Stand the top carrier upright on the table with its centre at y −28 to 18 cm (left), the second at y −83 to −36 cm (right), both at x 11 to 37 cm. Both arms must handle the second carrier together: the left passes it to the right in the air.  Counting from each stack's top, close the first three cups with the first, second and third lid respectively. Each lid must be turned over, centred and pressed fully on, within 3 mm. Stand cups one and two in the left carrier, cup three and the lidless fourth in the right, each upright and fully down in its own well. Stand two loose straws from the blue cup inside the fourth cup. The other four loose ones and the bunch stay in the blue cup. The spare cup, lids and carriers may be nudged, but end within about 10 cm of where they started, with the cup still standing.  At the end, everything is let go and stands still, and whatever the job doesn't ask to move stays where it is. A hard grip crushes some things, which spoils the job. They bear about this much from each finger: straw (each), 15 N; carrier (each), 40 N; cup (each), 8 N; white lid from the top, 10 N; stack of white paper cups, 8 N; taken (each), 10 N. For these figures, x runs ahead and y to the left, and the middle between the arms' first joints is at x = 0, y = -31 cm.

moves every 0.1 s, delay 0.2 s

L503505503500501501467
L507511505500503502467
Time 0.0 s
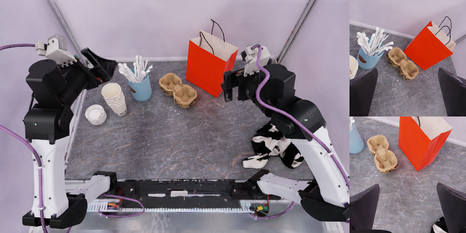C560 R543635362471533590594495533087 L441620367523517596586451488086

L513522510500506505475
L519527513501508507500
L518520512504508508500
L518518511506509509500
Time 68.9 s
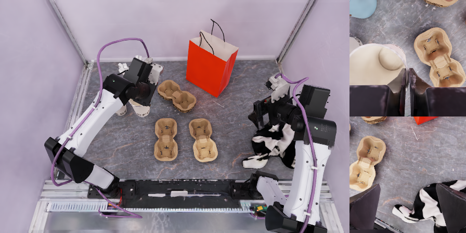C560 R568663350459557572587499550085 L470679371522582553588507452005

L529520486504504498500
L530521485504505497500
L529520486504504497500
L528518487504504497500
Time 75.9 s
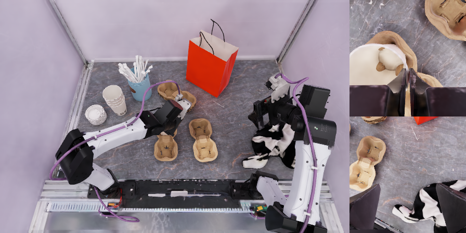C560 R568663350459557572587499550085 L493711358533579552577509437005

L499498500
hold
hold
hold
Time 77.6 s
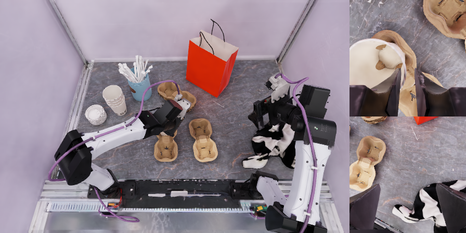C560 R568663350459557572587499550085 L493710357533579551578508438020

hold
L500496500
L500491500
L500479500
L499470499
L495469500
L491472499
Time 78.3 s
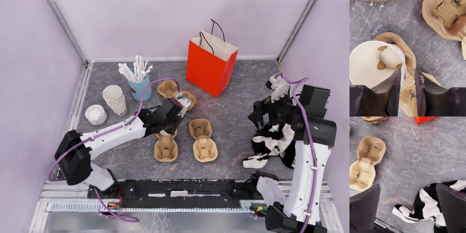C560 R568663350459557572587499550085 L493706358534579551578507438020

L476481504499499502500
L464485511498497502500
L466489511499497502500
L466488513500499502500
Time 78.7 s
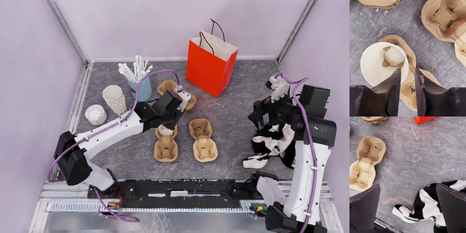C560 R568663350459557572587499550085 L492698359534579551579506439020

L467488514500500502500
L464487516
L458486521500499502500
L459486519501500501500
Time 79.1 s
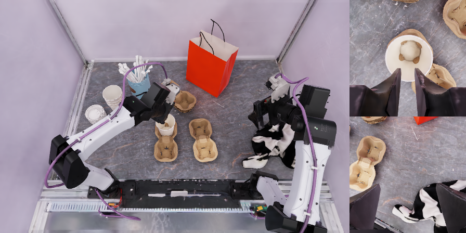C560 R568663350459557572587499550085 L481695365530580552583506444020

L462487517500501501500
L461489517500501501500
L462489518500501502500
L463492518500501502500
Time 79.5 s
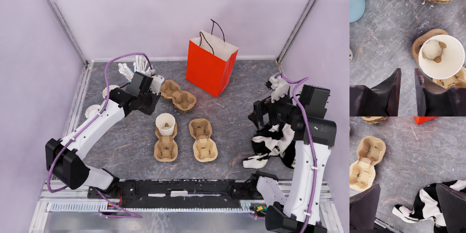C560 R568663350459557572587499550085 L468692372526580553586505450020

L463495518499502502500
L463500519498502502500
L465504519497502502500
L465506519497502502500
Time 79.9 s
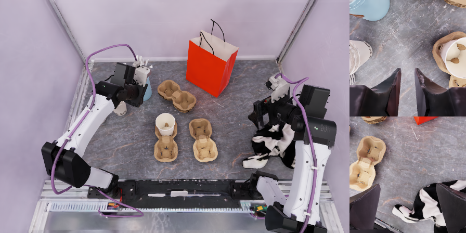C560 R568663350459557572587499550085 L456687379524579556589506454020

L467506518497502502500
L469505517498502501500
L477505513498503501500
L482506510498503501500
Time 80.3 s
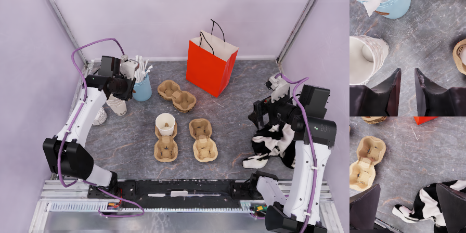C560 R568663350459557572587499550085 L444687386521580556591506458020

L486506508498503501500
L487506508499503501500
L488506507499503501500
L490506506499503500500
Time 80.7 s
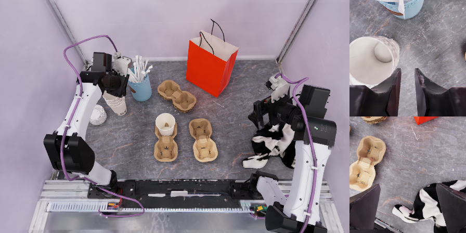C560 R568663350459557572587499550085 L437687390519581556591506460020

L492506506499503500500
L492506506
L493507505
L493507505499502500500
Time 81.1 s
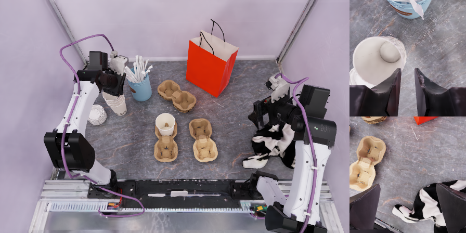C560 R568663350459557572587499550085 L434688391519581555592506460020

L495506504
L497506504
L499505503499503501500
L499504503500503501500
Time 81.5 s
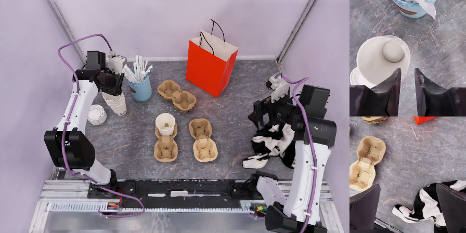C560 R568663350459557572587499550085 L432689392519581555592505461020

L499504503500503501500
L499504502499503500500
L500504502
L500503501
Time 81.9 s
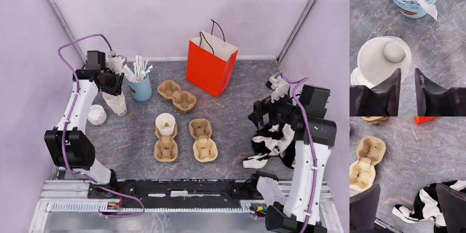C560 R568663350459557572587499550085 L432689392519582555592506460020

hold
hold
hold
hold
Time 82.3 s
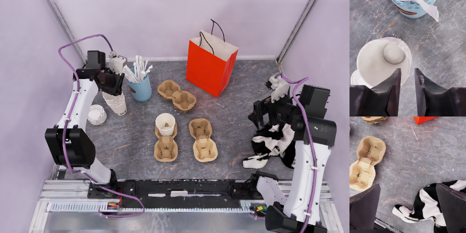C560 R568663350459557572587499550085 L432690393520582554591505458020

L500502500
L500505500
L500510500
L500515500
L500518500
L500517499
L500513501
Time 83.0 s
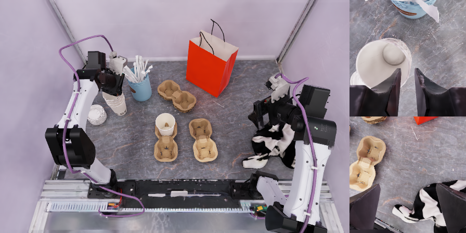C560 R568663350459557572587499550085 L432692393520582554591505458020

L500512501
L500513501
L500513500
L500511500
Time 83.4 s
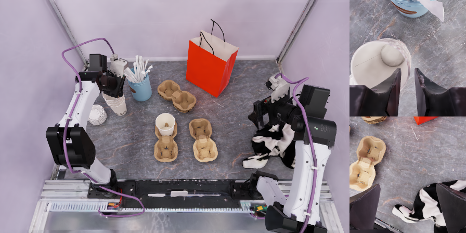C560 R568663350459557572587499550085 L432695393520582553591505458020

L500509500
L500508499
L500507499
L500506498
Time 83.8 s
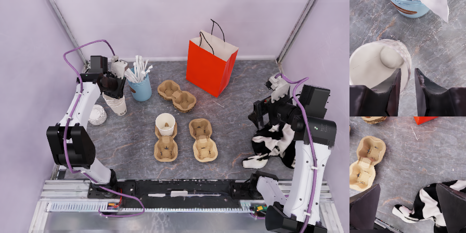C560 R568663350459557572587499550085 L432697393520582554591505458020

L500505498
L500505498
L500504498
hold
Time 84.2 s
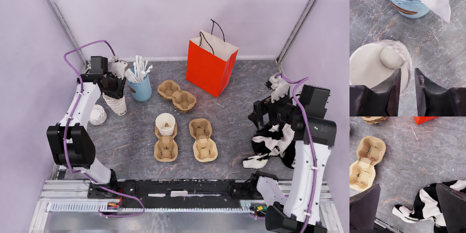C560 R568663350459557572587499550085 L432698393520582553591505458020

hold
L500498500
L500498500
L500498499
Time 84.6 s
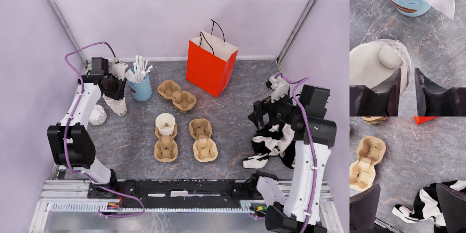C560 R568663350459557572587499550085 L432699393520582553591505458020

L500498499
L500498499
L500498499
hold
hold
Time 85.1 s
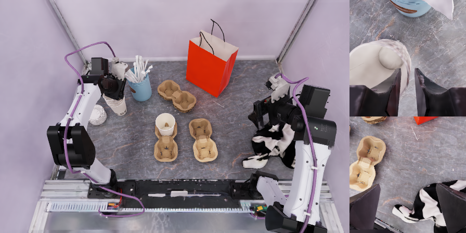C560 R568663350459557572587499550085 L432698393520582554591505458020

hold
hold
L500501500500500501487
L500501500500500501487
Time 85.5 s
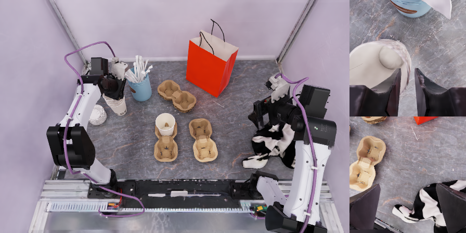C560 R568663350459557572587499550085 L432698393520582554591505458020

L500501500500500500491
hold
hold
hold
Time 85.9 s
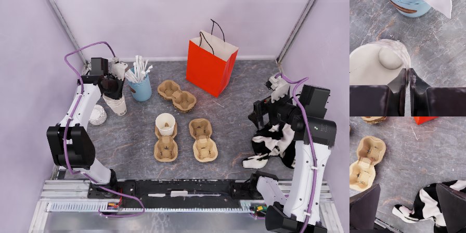C560 R568663350459557572587499550085 L432698393520582554591505458005

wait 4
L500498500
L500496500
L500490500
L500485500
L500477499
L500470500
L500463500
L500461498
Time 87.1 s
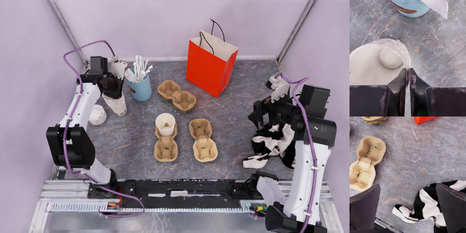C560 R568663350459557572587499550085 L432696393520582554591505458004

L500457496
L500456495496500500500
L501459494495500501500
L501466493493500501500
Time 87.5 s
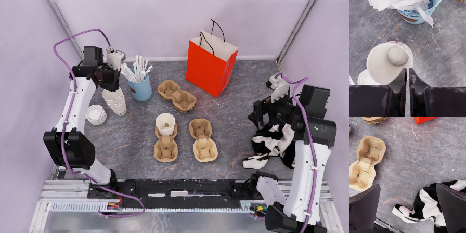C560 R568663350459557572587499550085 L432681394520579558591508458004

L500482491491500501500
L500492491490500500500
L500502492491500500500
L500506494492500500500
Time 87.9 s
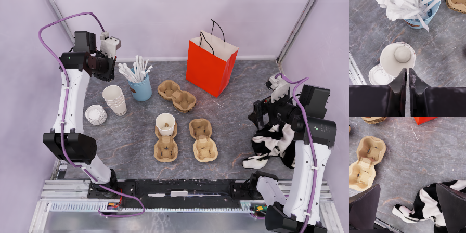C560 R568663350459557572587499550085 L431667394520577560591509459004

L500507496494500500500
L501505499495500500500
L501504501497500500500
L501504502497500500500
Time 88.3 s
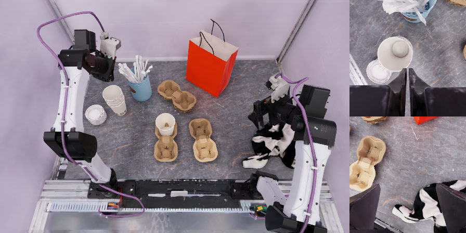C560 R568663350459557572587499550085 L431667392520580556591507458004

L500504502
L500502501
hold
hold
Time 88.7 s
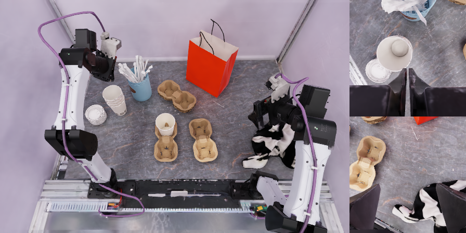C560 R568663350459557572587499550085 L431668393520582554591506458004

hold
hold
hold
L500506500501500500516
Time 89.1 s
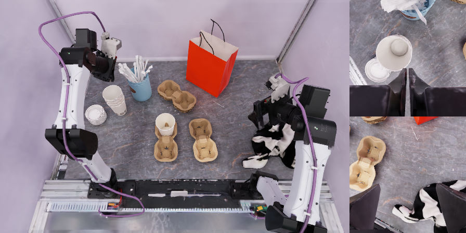C560 R568663350459557572587499550085 L431668393520582554591505458004

L500512500501500500516
L500527501501500500512
L500533501
L500529503504500500500
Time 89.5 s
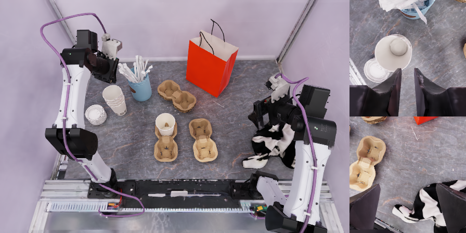C560 R568663350459557572587499550085 L431671392520583552591505458019

L500519506507500500500
L500512508508500500500
L500510507508500500500
L500507506507500500500
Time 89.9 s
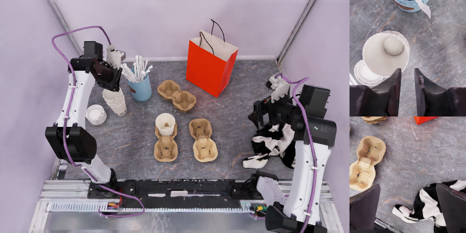C560 R568663350459557572587499550085 L431683391520585549591503458019

L500506505506500500500
L500504504506500500500
L500503502505500500500
L499503501505500500500
